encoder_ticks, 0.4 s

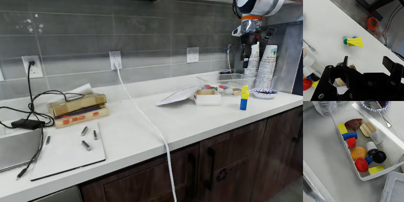R joints -28 13 10 -101 4 106 -53, 559 -161 213, -12 16 -98, -54 81 20, 88. Camera 43 627 329, 85 -42 -32, -45 -89 -4
1728,2199,2164,898,2098,3251,1441,88

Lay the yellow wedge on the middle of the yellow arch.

done
